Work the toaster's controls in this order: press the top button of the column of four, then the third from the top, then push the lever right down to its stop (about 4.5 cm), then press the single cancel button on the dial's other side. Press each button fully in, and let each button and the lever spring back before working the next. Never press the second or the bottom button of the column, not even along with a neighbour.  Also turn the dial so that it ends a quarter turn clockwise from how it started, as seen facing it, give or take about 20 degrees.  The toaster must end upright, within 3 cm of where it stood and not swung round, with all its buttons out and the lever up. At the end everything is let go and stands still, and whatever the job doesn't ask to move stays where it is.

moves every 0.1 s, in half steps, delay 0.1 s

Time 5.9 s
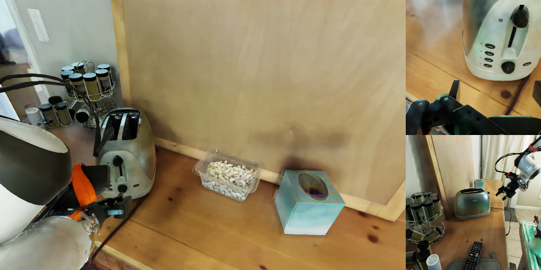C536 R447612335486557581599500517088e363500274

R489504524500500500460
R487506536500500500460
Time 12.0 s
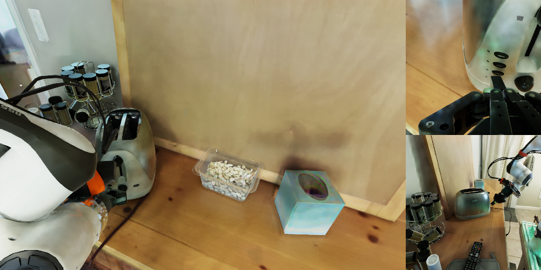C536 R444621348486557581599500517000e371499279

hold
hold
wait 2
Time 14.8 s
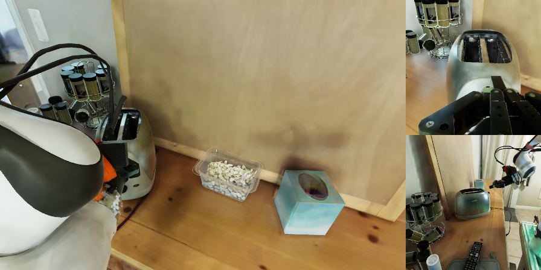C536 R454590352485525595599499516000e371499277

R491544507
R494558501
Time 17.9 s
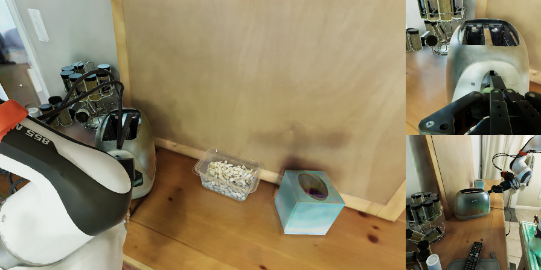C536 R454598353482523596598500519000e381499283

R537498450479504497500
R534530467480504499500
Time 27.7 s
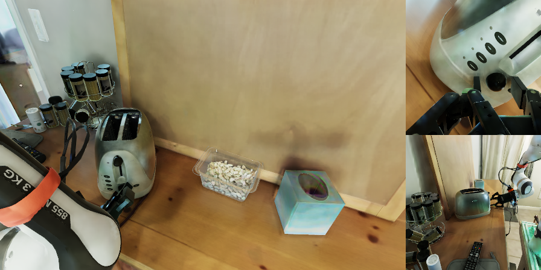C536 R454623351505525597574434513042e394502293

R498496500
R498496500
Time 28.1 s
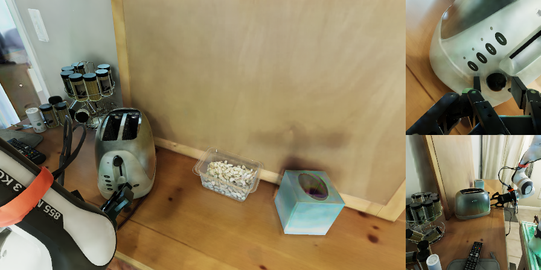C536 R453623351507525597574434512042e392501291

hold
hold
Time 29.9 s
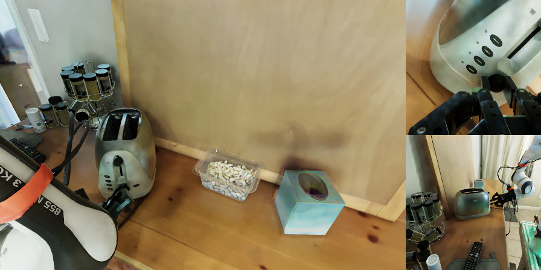C536 R453622351504527596582444512023e391501291

R500502498487496561490
R500502498487496561490
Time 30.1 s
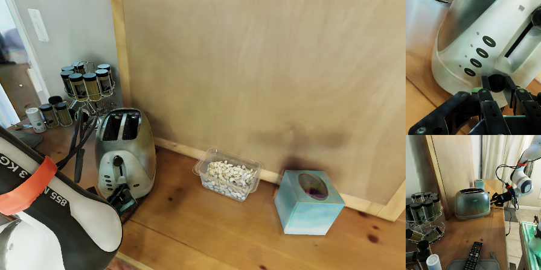C536 R453622351500529596589455513022e391501291

R500502498487496561490
R500502498487496563490
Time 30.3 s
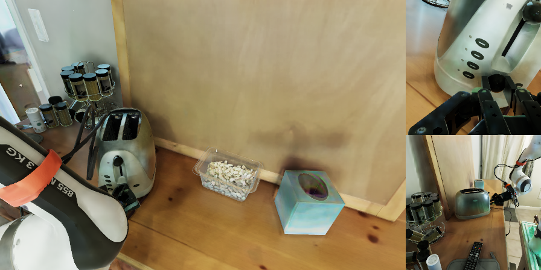C536 R453622351496531595594468514022e392501292

R498502498487496563490
R498502498487496563490
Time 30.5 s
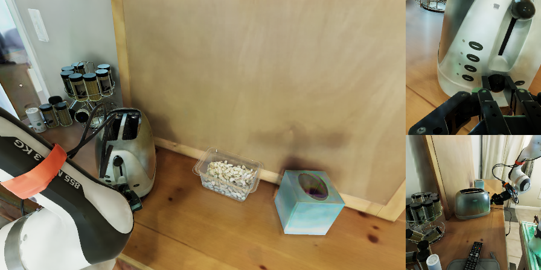C536 R453622351492533594597482514022e392501292

R498504498489494564490
R498504498489494564490
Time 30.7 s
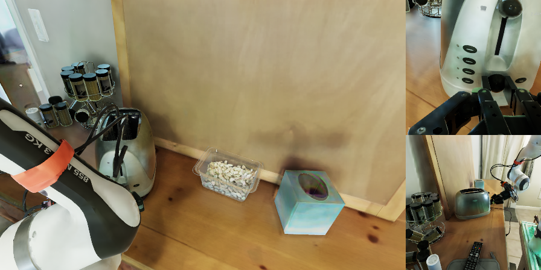C536 R453622351488534593599496515022e394502293

R498502498489494564490
R498502498489494564490
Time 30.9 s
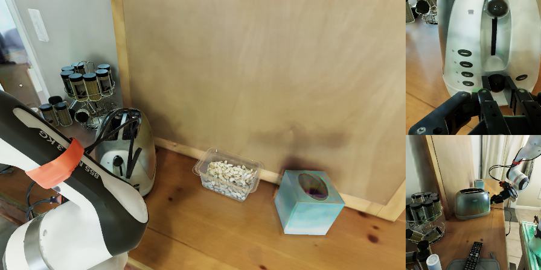C536 R453622351483534593598510515022e396502295

R498502498489494564490
R496502499489494564490
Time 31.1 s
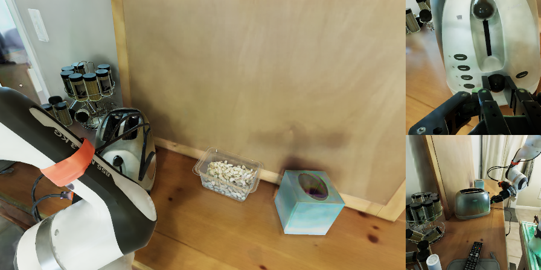C536 R453622351478533592596524514022e399504297

R496502499489494564490
R496502499489494564490
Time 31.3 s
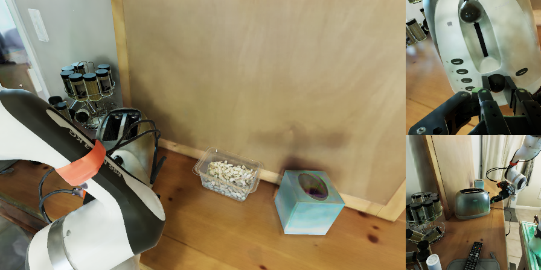C536 R453622351474531591592538513022e401505299

R496502499490494566490
R495502497490494566490
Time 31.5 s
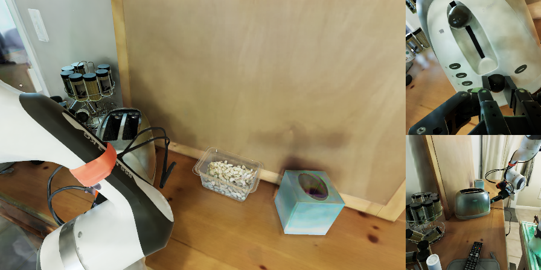C536 R453622351469529591585551512022e404507301

R495502497490494566490
R495502497491494550490
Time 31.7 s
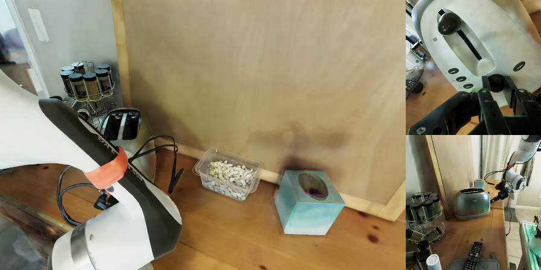C536 R453622351466526590577563511022e408508302

R495502497495494533490
R495504497495492519490
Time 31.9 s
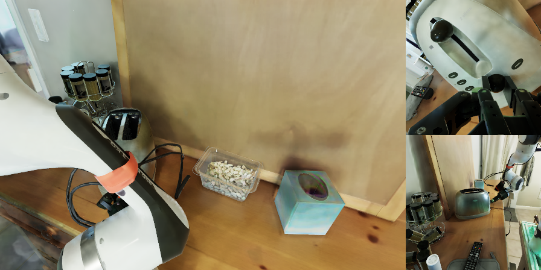C536 R453622351463524590570571510022e410510304

R495504497496492513490
R495504497497492508490
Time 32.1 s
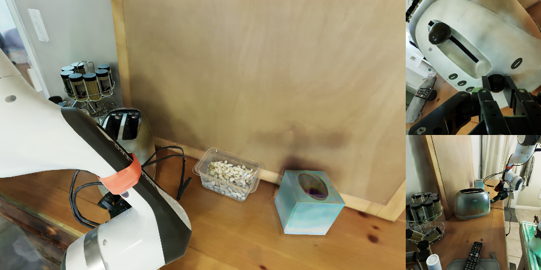C536 R453622351462523590568573510022e411511304

R495504497497494508490
R495504497497494507490
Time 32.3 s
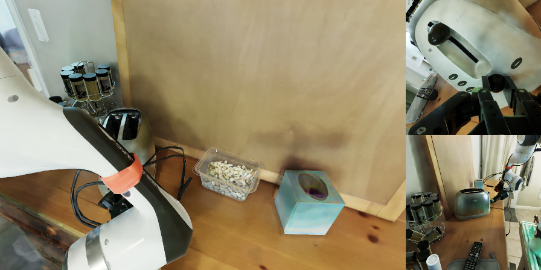C536 R453622351461523589566574510022e411511304

R495504497499496504490
R495504497
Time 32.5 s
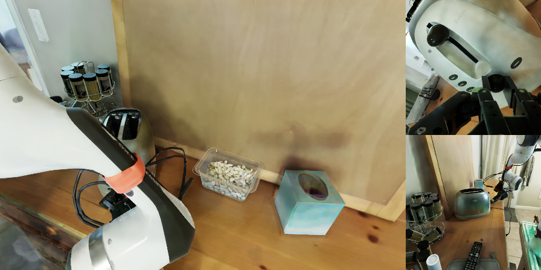C536 R453622351460522589565575510022e412511304

R495504497
R495504497
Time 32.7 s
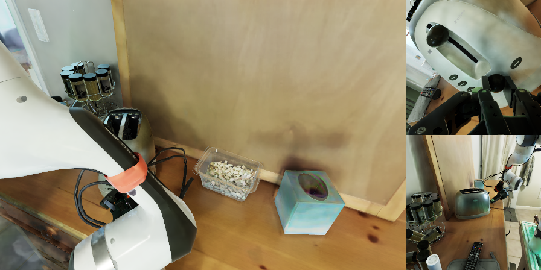C536 R453622351459522589564576511022e412512305

R495504497
R495504497
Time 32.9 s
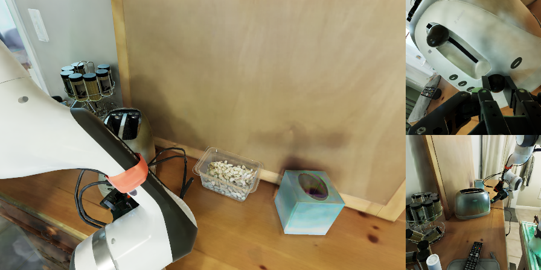C536 R453622351459522588564576511022e413512305

R497502490500500500540
R498502484500500500540
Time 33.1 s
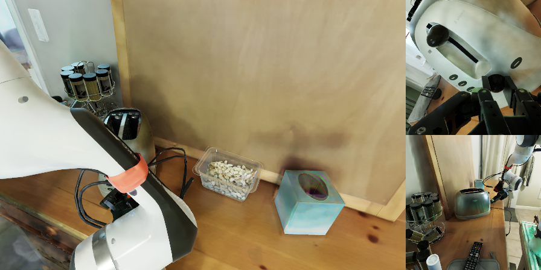C536 R453622351459522588564576511022e413512305

R508484460500500500540
R524458440502502498540
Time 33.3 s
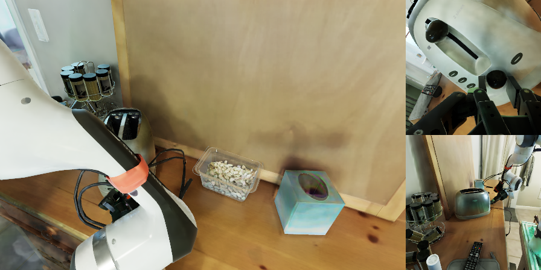C536 R452624350457523588563577511035e413512305

R538424430504504497540
R544400425504504497540
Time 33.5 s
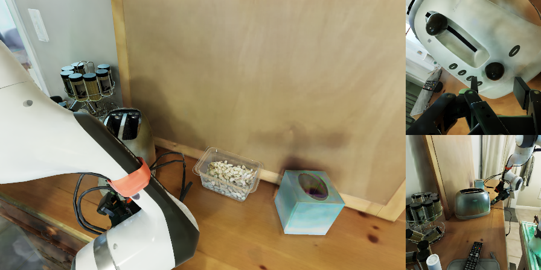C536 R453623346456524587563577511052e414512304

R535412448504506497531
R522428472504506497523
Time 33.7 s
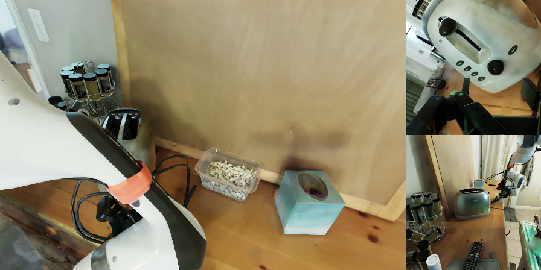C536 R456619341456524587564576511069e414512302

R509448493504506499514
R500460500504504501506
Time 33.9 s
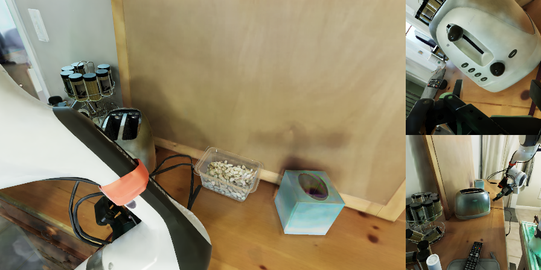C536 R458616338457524587565576511085e412511300

R498466502
R500466502
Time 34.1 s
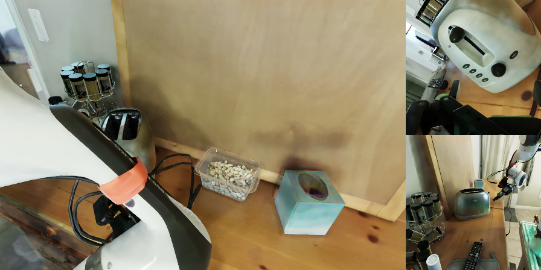C536 R458616338457524587564576511088e412511300

R500470500
R502476500
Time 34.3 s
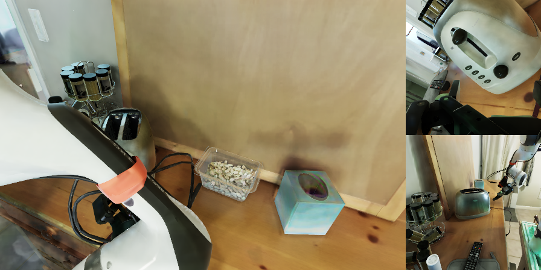C536 R458614339457523587564576511088e412510300

R500484500
R496494501
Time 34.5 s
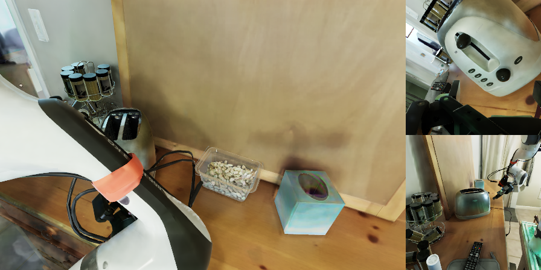C536 R458612338458523588564576511088e410510299

R494500503
R494506503
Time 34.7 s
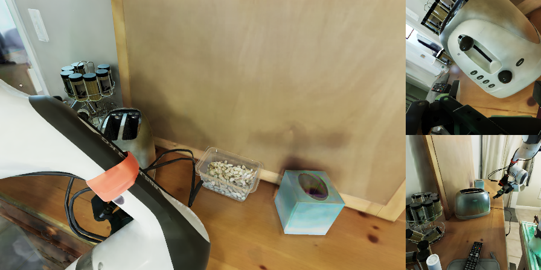C536 R458611338458522588564576511088e410509298

R498506502
R500506502
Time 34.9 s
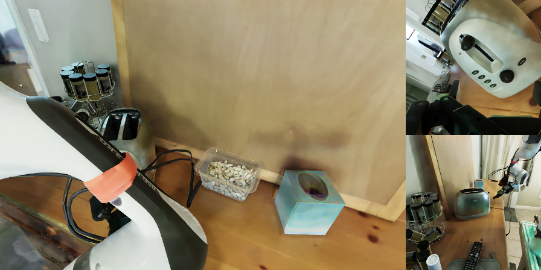C536 R457611338458522588564576511088e409509298

R504504501
R504504501
